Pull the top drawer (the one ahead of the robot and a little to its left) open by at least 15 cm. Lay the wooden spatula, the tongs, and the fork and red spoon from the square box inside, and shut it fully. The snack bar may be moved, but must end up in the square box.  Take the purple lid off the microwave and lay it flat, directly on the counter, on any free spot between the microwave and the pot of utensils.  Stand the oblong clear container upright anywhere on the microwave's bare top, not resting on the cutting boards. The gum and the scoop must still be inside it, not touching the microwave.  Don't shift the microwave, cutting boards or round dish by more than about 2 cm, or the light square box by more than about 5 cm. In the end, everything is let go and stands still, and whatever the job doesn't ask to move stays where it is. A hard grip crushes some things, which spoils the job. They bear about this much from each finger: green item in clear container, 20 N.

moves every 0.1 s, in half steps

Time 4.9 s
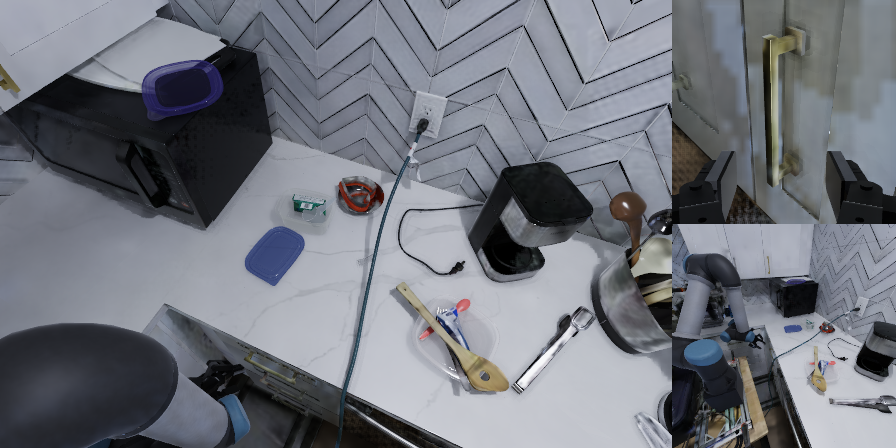C553 R442726305557569543530433567046

R515520508
R514520506502500499482
R515522508502500499482
R519528509504502499483
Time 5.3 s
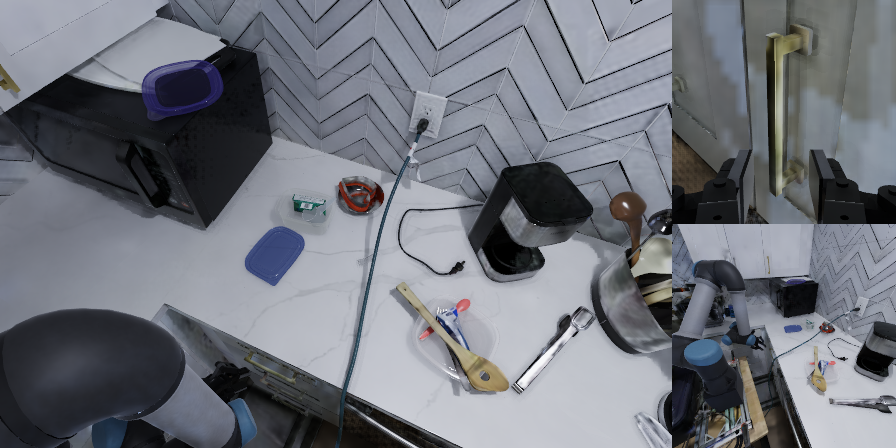C553 R445730306558568544530432567029

R520528511
R520528511
R518526512502500499500
R518526512
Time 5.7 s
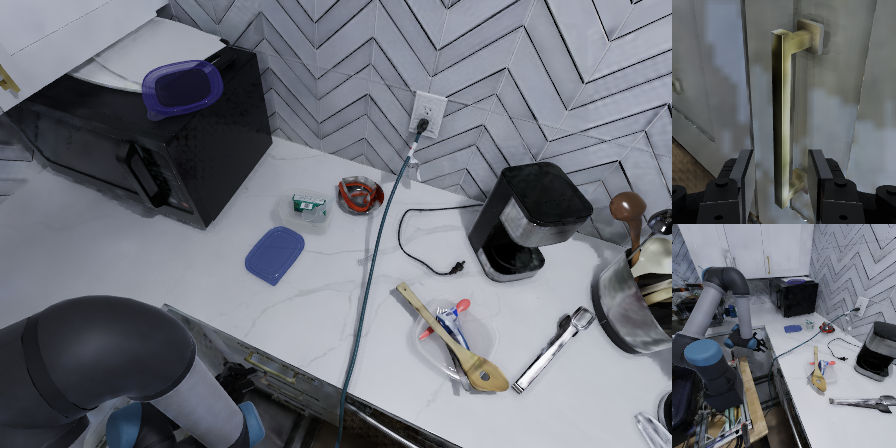C553 R448735308558568545530431566028

R513520511504500499500
R514520513
R516520514
R519524517
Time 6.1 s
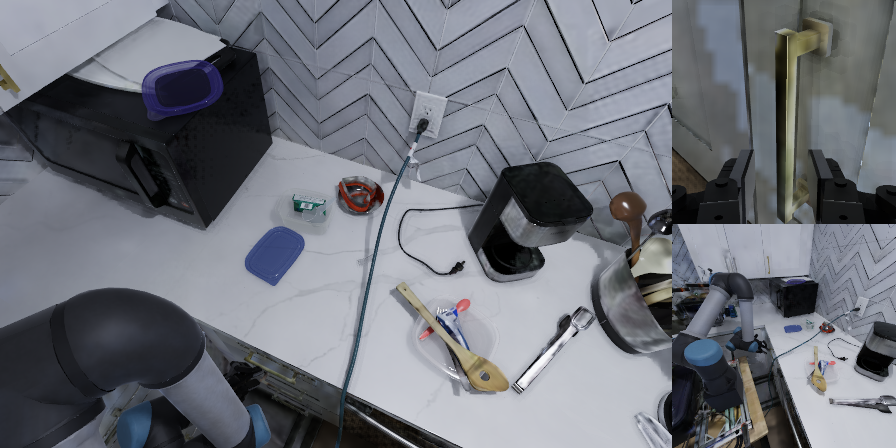C553 R451739309559567546529430565028

R519524517
R519524517
R519524517
R519524517
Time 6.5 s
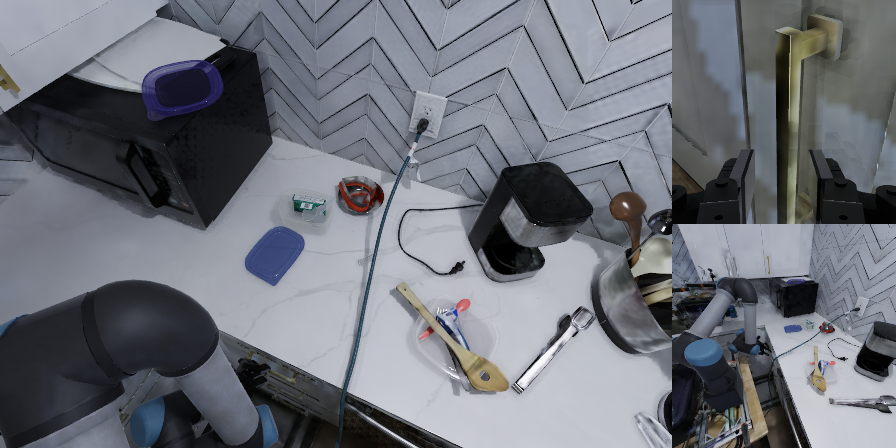C553 R454743312559567546529430565028

R514520515
R509516510
R504512507
R498508494498500501500
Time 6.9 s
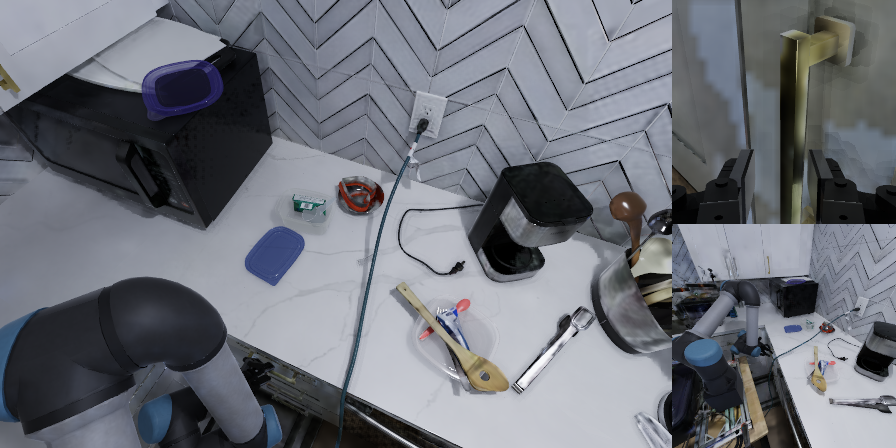C553 R456746313559567546529430565028

R493504481496500501500
R488500472495500504500
R486500471495500504500
R486500471493500504500
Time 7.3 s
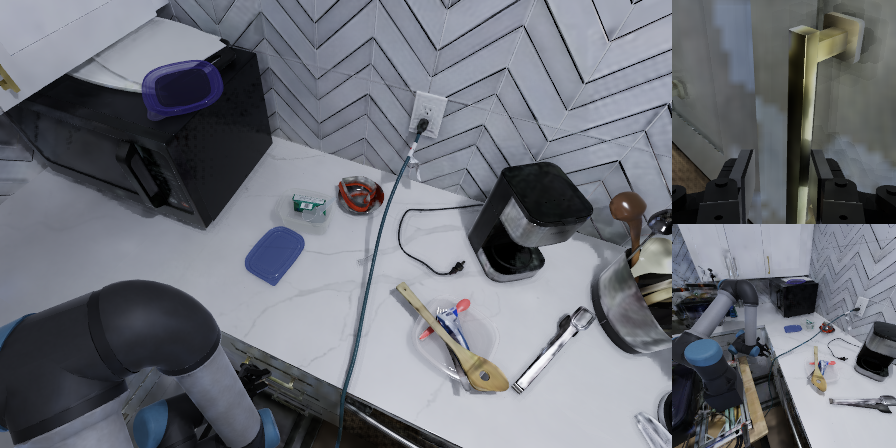C553 R454746309558569544530432567028

R486500471493500504500
R483500469493500504500
R483500469493500504500
R488500479
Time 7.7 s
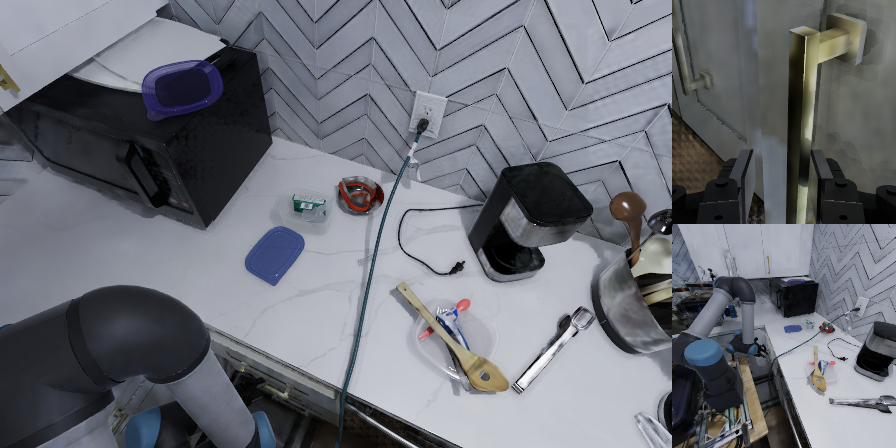C553 R451746304557571541531435570028

R488500479
R487498477497500503500
R485498469493500504500
R485498469493500504500
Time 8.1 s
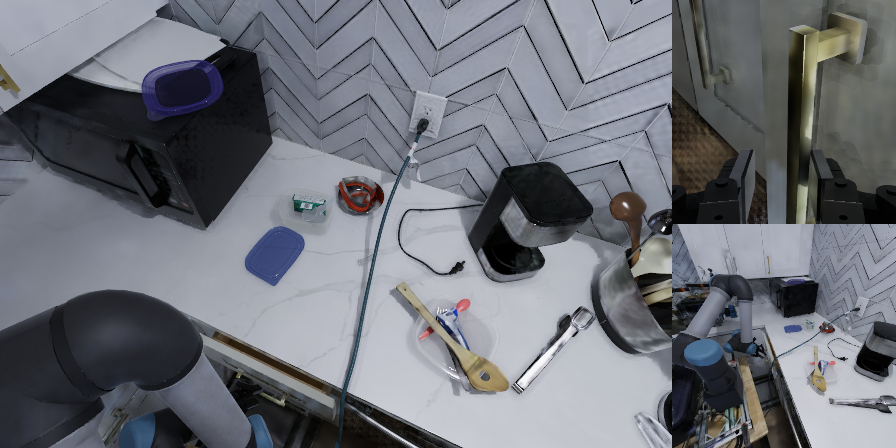C553 R450745299556574539532438571028

R483500469493500504500
R483498469495500504500
R483498469493500504500
R483498469493500504500
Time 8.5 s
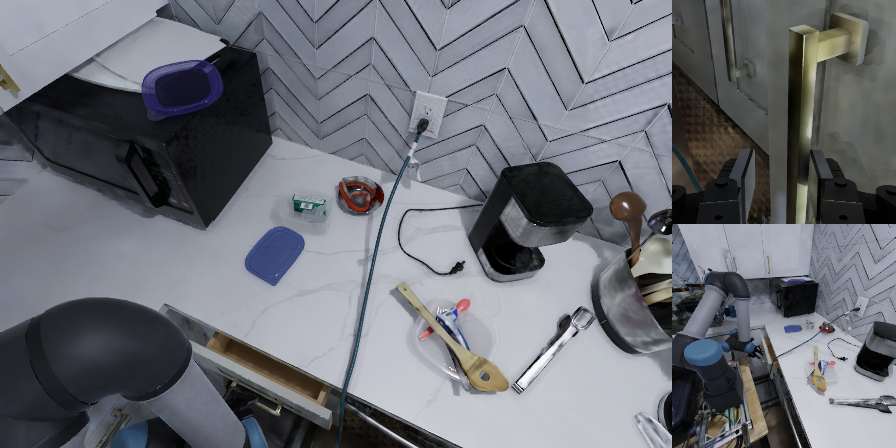C553 R447745294555576536533441574028

R488500479
R488500479
R487498477497500503500
R485498469493500504500
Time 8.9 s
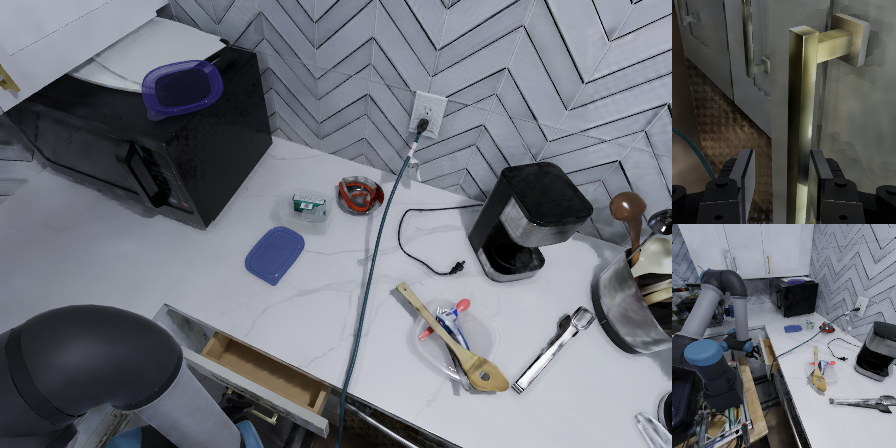C553 R445745289554578533534444575028

R485498469493500504500
R483500469493500504500
R483498467495500504500
R483498467493500504500
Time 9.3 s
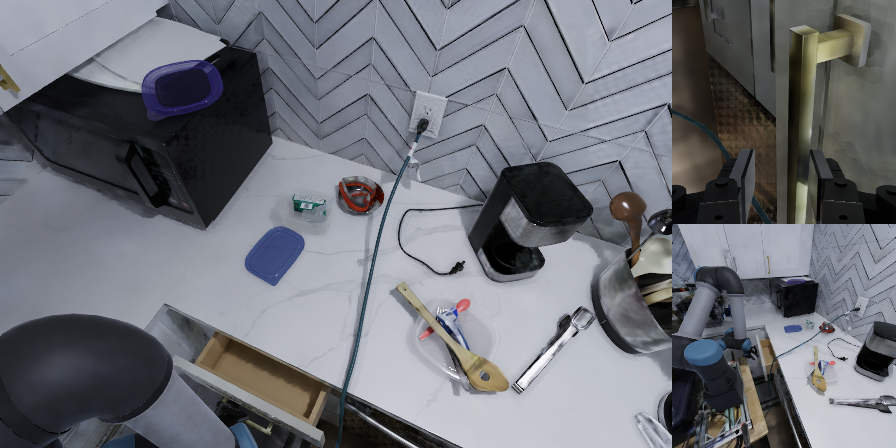C553 R442745284552580530535448578028

R485498467495500504500
R488500480
R488500479497500503500
R487498477495500504500
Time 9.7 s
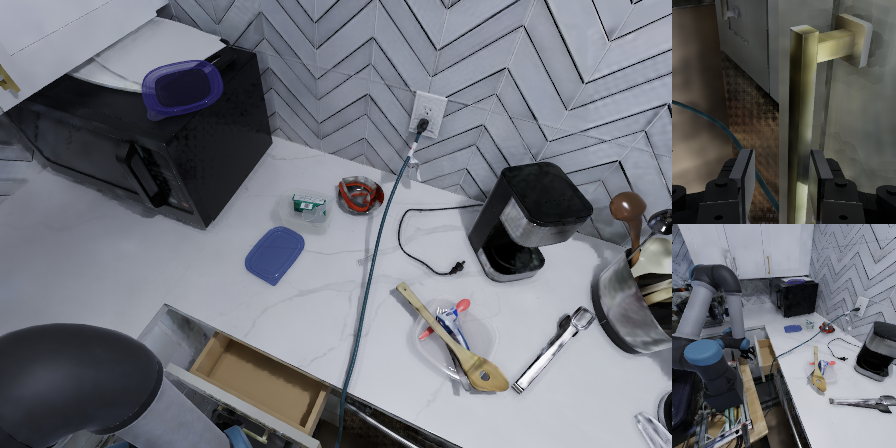C553 R440745279551581528536450579028

R483498469493500504500
R483498469493500504500
R483498469493500504500
R483498469493500504500
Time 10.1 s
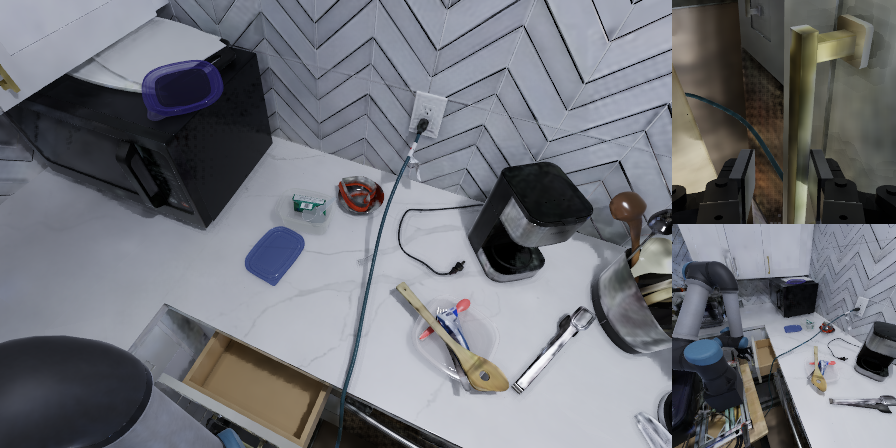C553 R438745274549583524537455581028

R483498469495500504500
R483498469495500504500
R488498479
R493494490
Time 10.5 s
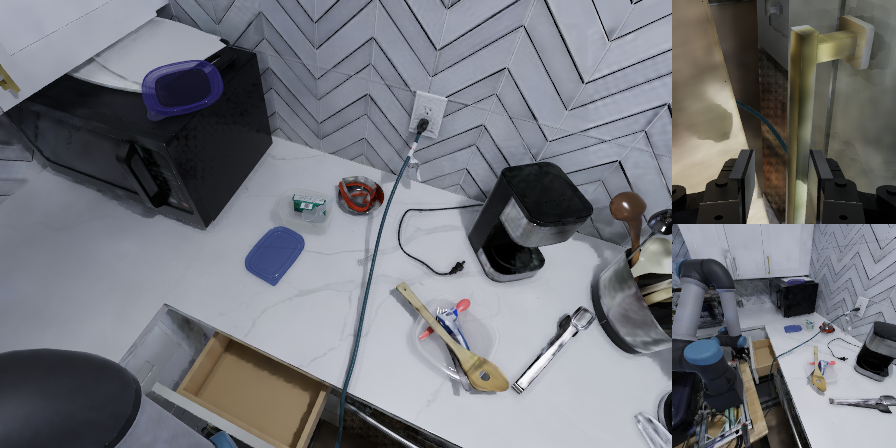C553 R436745269548585522537457582028

R498490499
R498454499
R498422501
R498394501
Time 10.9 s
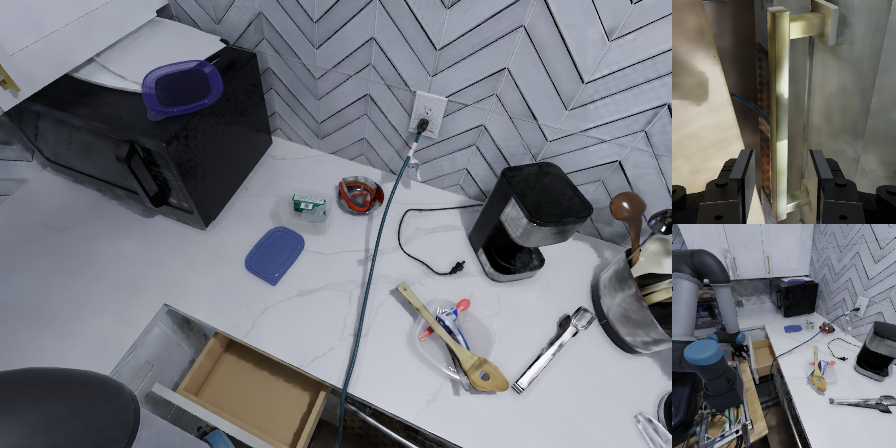C553 R436736269548585522537458583028

R498390501
R501386502
R504386505499502502500
R524398518493506506507
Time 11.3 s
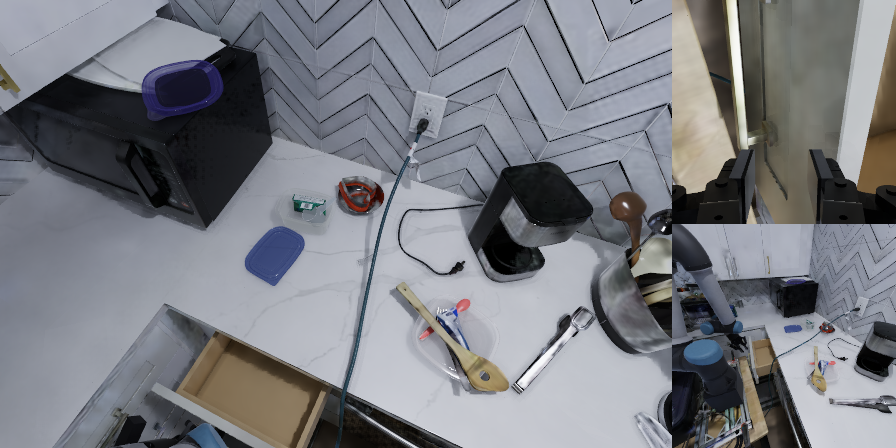C553 R437715269548585521538459583028

R544408529490510507507
R564422542486514508517
R571428547486514508510
R547456533490510507509
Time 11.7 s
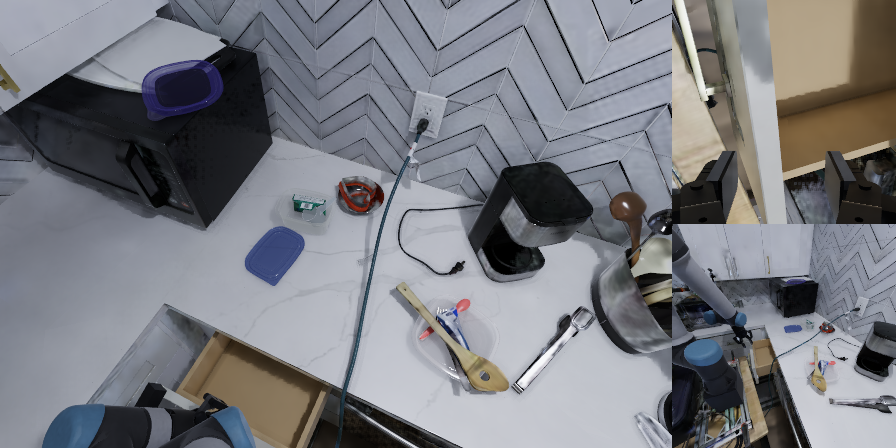C553 R447702276545589509546468583045

R519480515497504505500
hold
R499498504
hold
